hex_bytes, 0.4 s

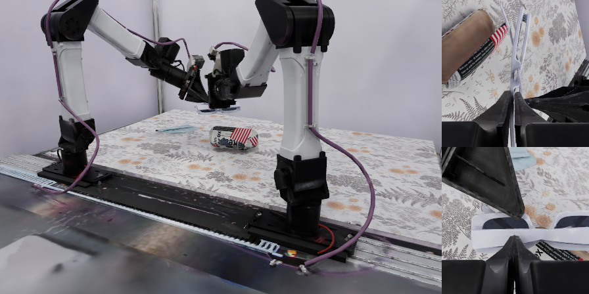R -29 221 1027, -38 22 90, 92 2 38, 0. L -44 219 1071, 91 42 1, 35 -73 -58, 4. Camera 383, 0 33 94, 100 0 0

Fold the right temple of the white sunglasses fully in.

8048038028017F5802FF68018007FC800800800FFF
